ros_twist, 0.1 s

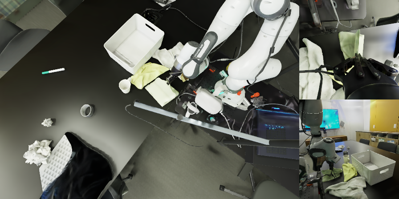R 338 224 114, 2 46 -89, 18 87 46, 9. Camera 203 616 1177, 15 -19 -97, -77 -63 0

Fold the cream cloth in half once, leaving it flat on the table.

twist: {linear: {x: -0.013, y: -0.047, z: -0.112}, angular: {x: 0.02, y: 0.05, z: -0.03}}
gripper: {position: 0.000}
